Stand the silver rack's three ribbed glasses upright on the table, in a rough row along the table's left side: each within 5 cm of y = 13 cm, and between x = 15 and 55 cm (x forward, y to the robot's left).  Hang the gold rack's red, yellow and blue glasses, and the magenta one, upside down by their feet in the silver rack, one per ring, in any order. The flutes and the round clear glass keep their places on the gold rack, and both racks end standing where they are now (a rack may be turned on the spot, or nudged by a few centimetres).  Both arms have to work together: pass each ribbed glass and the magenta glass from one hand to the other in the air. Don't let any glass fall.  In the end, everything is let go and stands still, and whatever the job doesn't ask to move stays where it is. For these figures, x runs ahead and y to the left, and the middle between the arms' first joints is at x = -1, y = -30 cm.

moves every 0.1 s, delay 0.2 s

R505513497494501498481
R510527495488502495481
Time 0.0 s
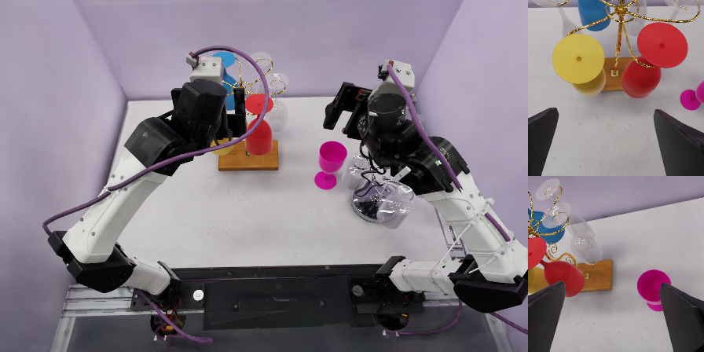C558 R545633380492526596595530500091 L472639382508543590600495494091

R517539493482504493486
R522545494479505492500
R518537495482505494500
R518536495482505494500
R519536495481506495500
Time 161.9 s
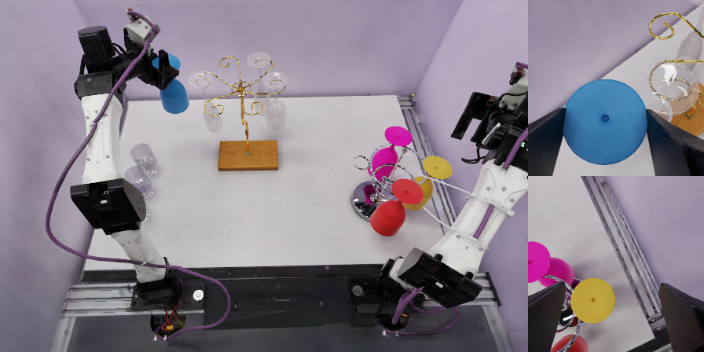C558 R622646373535552578591500459090 L433642431555526580579517440075

L514512448497509501490
L517515449496509500490
L520515449496508499490
L523515451496508499490
L525515452496508499490
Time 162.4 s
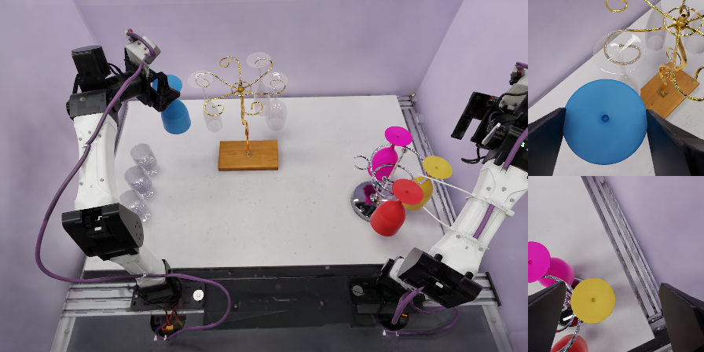C558 R622646373535552578591500459090 L438645413561530573573514433075

L531514455496508499490
L536515457496508499490
L539516460496508499490
L540516464495507499490
L539515470495506500490
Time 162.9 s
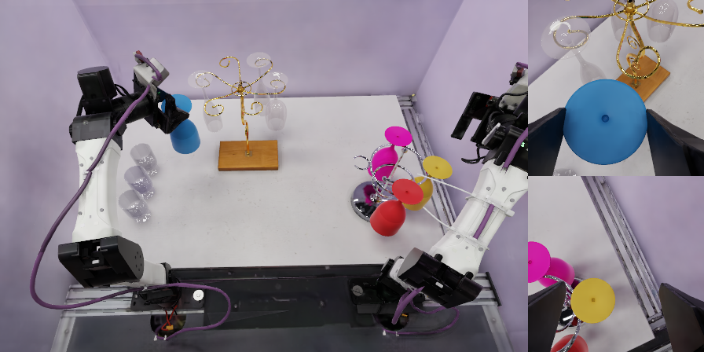C558 R622646373535552578591500459090 L446647399566531569569512428075

L538515475496505500490
L539516480496504500490
L540515483497504500490
L542512485498504501490
L529509491
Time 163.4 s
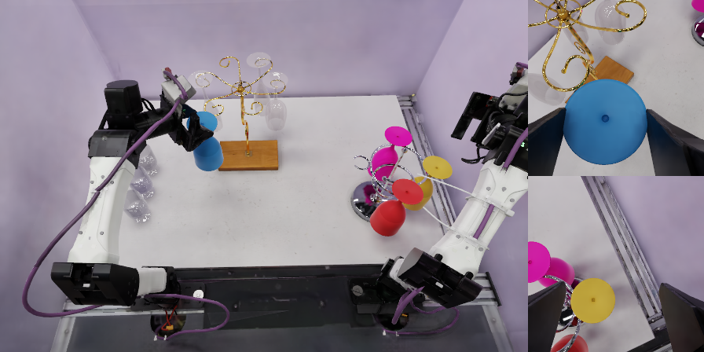C558 R622646373535552578591500459090 L463650388574532559560508420075

L528509493499501501490
L530510494499501500490
L539511492499503500490
L533512493499503500490
L532512497499502500490
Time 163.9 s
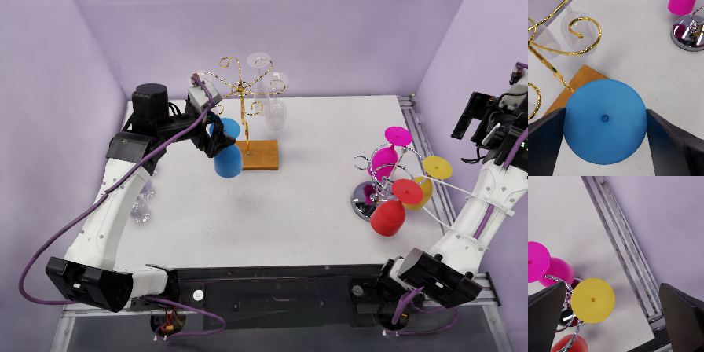C558 R622646373535552578591500459090 L479652382579533551552506415075

L533515500499501500490
L541517499498503501490
L535516498498503501490
L534515501499502500490
L535511503500501500490
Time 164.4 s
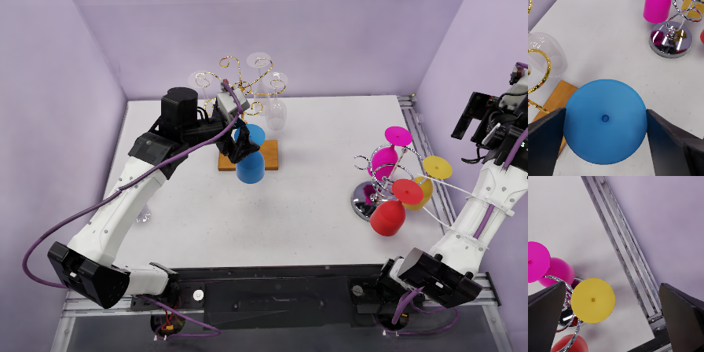C558 R622646373535552578591500459090 L494655379584534543545504411075

L543510502501502499490
L536508501
L535505503502501499490
L536499505504500497490
L544498504504501497490
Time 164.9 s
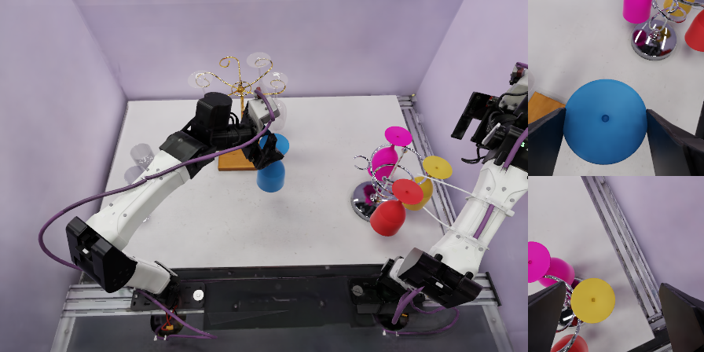C558 R622646373535552578591500459090 L506661378585537537540501408075

L537498502504501497490
L536500503503501497490
L536500503503500497490
L544500503504501497490
L537499501503501497490
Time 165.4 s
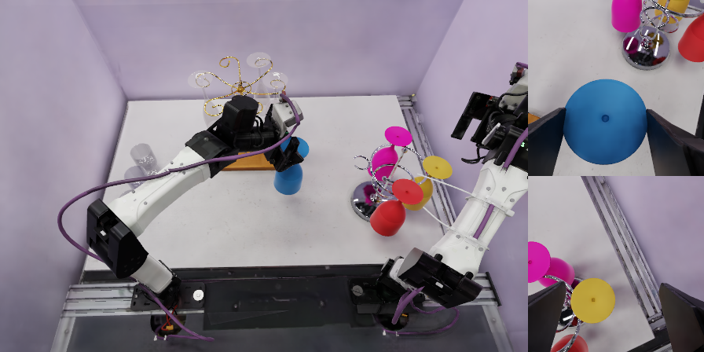C558 R622646373535552578591500459090 L519665379586537534537500407075

L536501501503501497490
L536501502503501497490
L543500501504501496490
L537499499504501496490
L533501498503500497490
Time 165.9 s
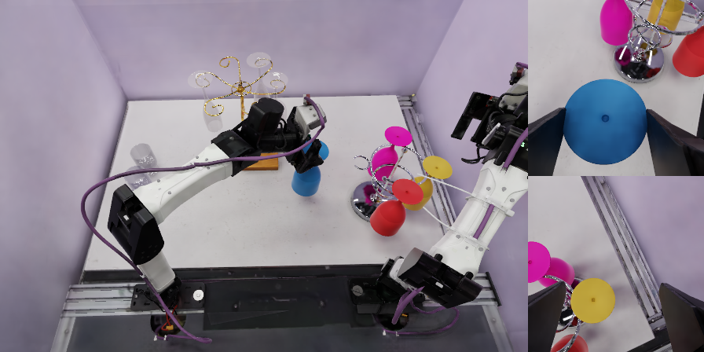C558 R622646373535552578591500459090 L533668379588537530533499405075

L527498500504499497490
L527494502504499496490
L526496500504500496490
L522497500503500497490
L516496500503499497490
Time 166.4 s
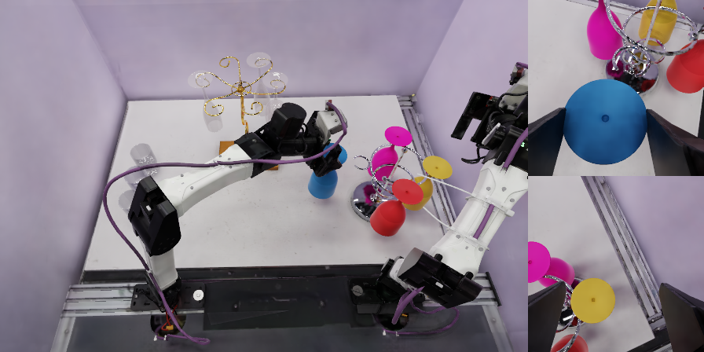C558 R622646373535552578591500459090 L545672378589536528530499405075

L514494500503499497490
L513493499504499497490
L514493499504499496490
L515494499503499497490
L515495499503499497490
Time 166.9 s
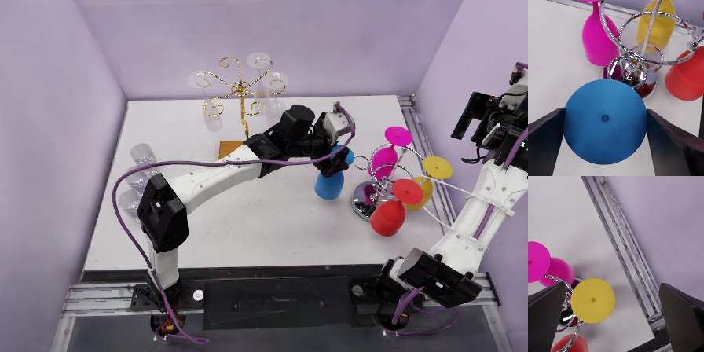C558 R622646373535552578591500459090 L549673379590535527529499404075

L513495500503499497490
L510495499503499497490
L507493499503499497490
L506492499503499497490
L506493499503499498490
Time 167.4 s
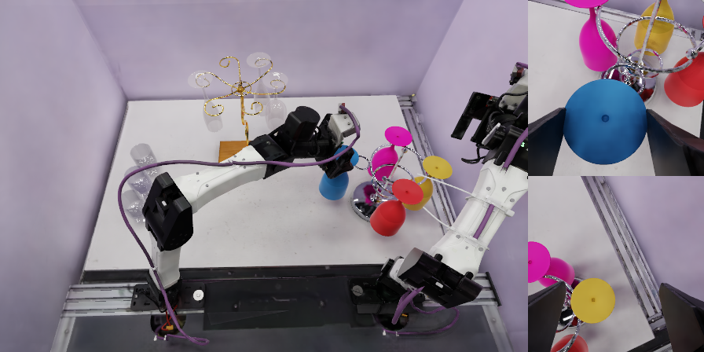C558 R622646373535552578591500459090 L552674379590535527529499404075

L506493499503499498490
L505494499502499498490
L503495500
L501498501
hold
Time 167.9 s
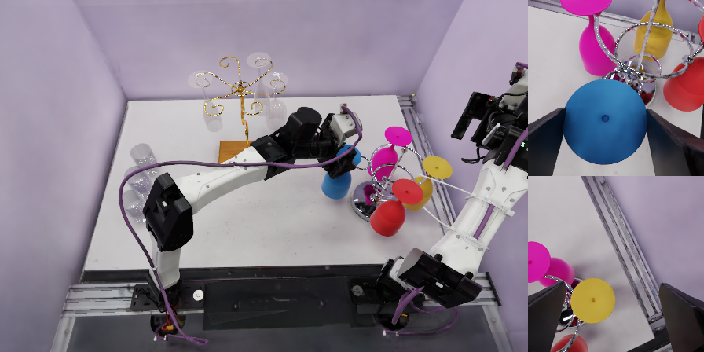C558 R622646373535552578591500459090 L553673378590533528529501404075

hold
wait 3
L508504498
L516506497499499501490
L520507496498499502490
L520507495
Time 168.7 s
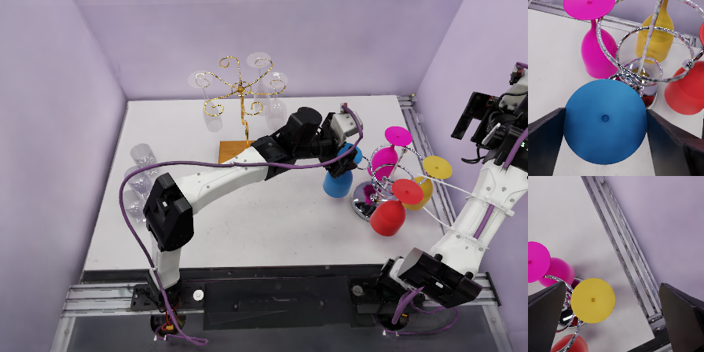C558 R622646373535552578591500459090 L554672379590532529530501405075

L517504496
L514502498499500502490
L511502499
L507508498499500502490
L503513498
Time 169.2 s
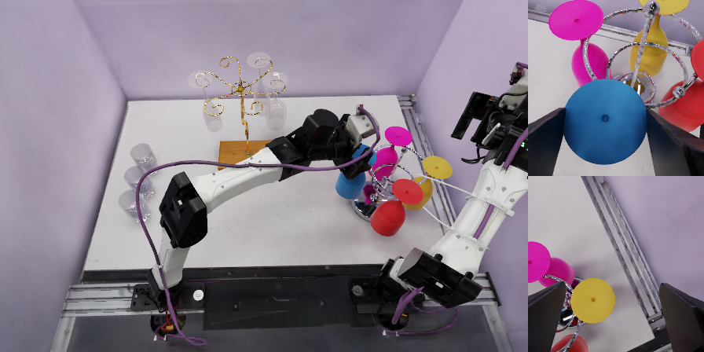C558 R622646373535552578591500459090 L563672378591530528529501404075

L502516498
L502515498499500501490
L501517499
L500519499
L499520498
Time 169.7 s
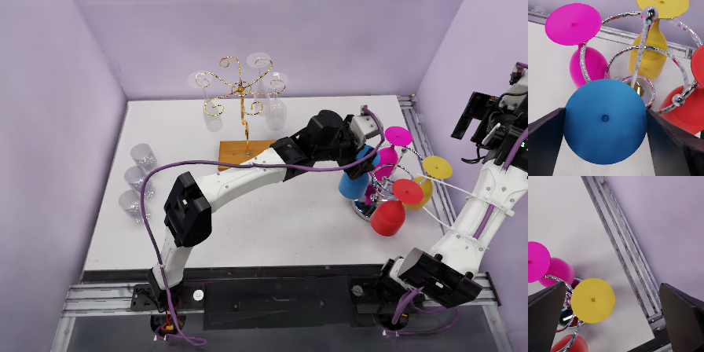C558 R622646373535552578591500459090 L565673378591530528529501404075

L498517498
L498513498
L498512498
L498512498
L498512498
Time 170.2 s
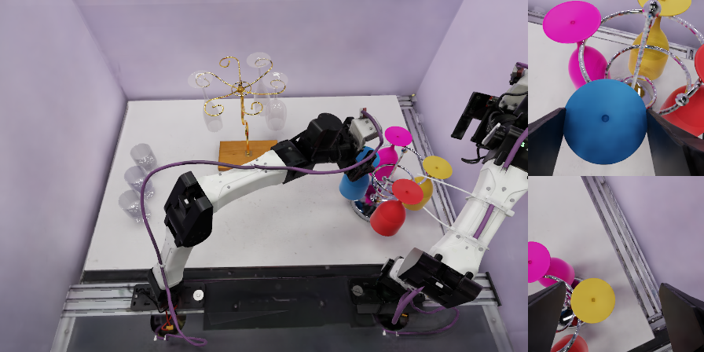C558 R622646373535552578591500459090 L566675378591529528529501404075

L498511498
L498506498
L499503499
hold
hold
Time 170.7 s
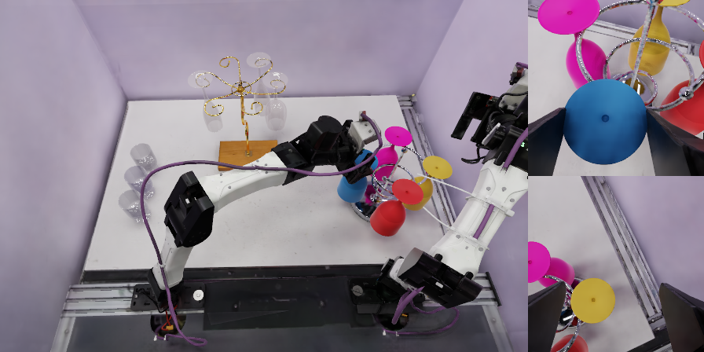C558 R622646373535552578591500459090 L565678377591531528529500404075

hold
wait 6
L500499500500500500517
L500498499500500500517
L500499500500500500516
L500498500
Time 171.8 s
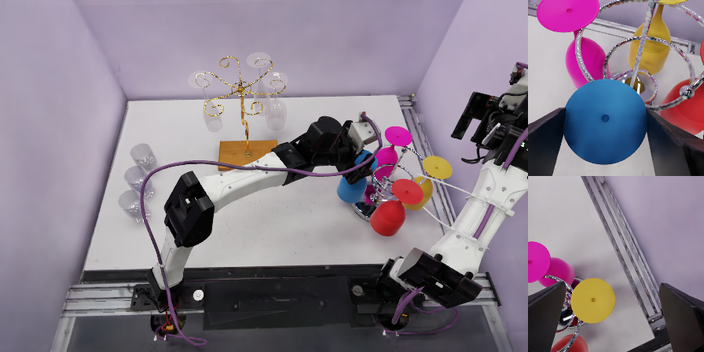C558 R622646373535552578591500459090 L565678377591531528529500404082

L499498500
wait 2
L496489499
L493478498
L489471497
L487462497
L480457495
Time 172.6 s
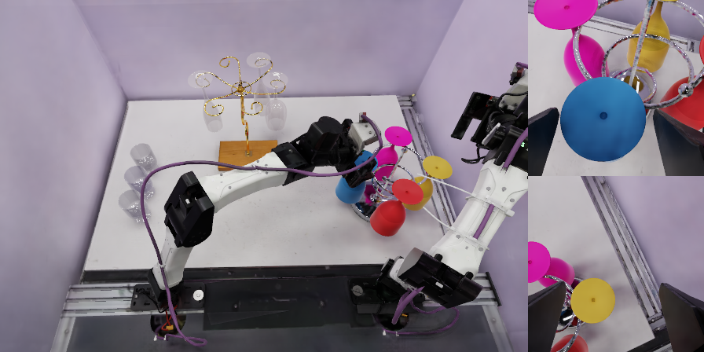C558 R622646373535552578591500459090 L565678377590533528529500404091

L475454494
L466454491
L459455490
L464466493
L470482497
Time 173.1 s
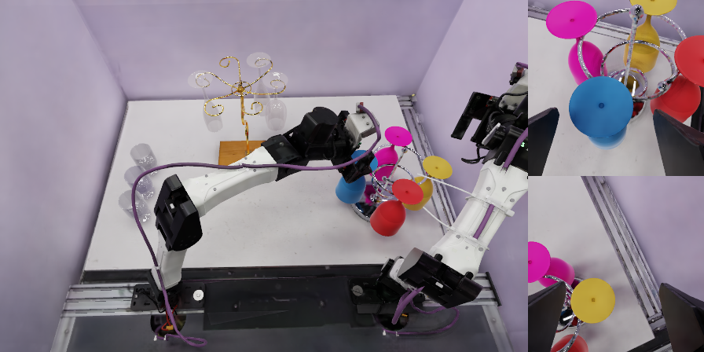C558 R622646373535552578591500459090 L558664373591531528529500404091

L480500499499501503500
L486513499498502505500
L487515499497502505500
L488510500498502504500
L489504501
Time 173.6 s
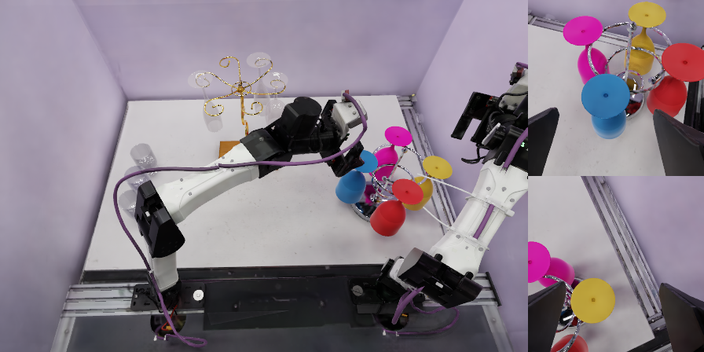C558 R622646373535552578591500459090 L552656371591529529530501405091

L490500501
L491500501
L492499501
L492499501
L493499501
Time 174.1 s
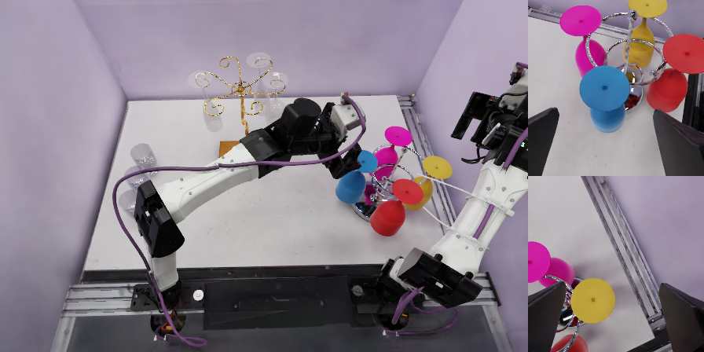C558 R622646373535552578591500459090 L551658371591531528530500405091

L495501500
L498503499
L500505499
L501504500
L501502500
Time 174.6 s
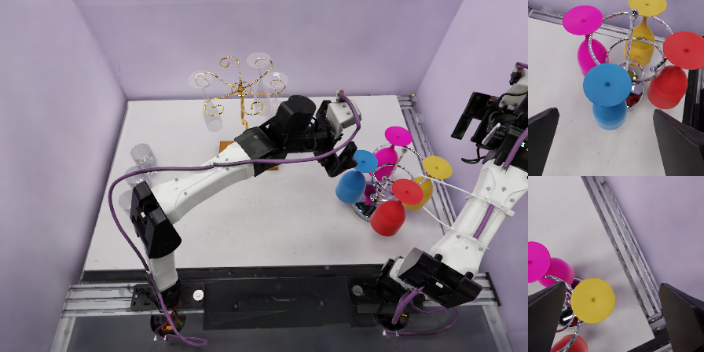C558 R622646373535552578591500459090 L548657372591531527529500404091

hold
hold
hold
hold
hold
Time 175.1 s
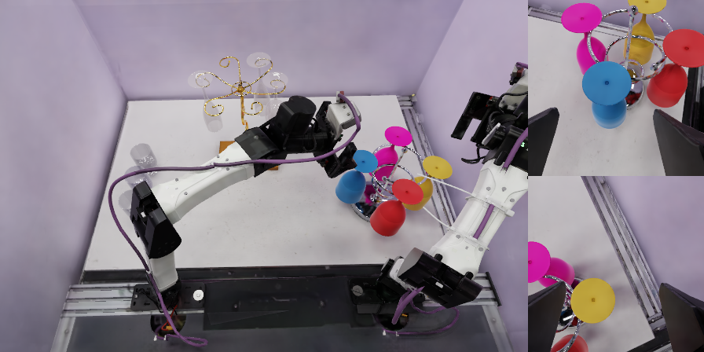C558 R622646373535552578591500459090 L548658371591532527528500404091

hold
hold
hold
hold
hold
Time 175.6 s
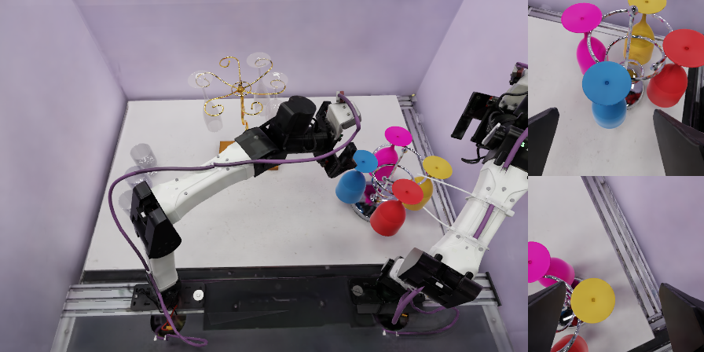C558 R622646373535552578591500459090 L548658371591532527528500404091

hold
hold
hold
hold
hold
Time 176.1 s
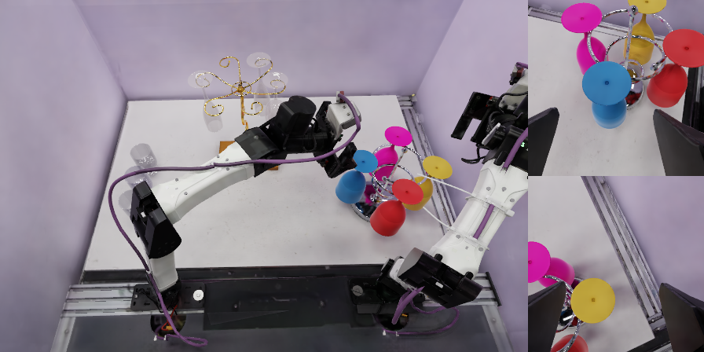C558 R622646373535552578591500459090 L548658371591532527528500404091

done
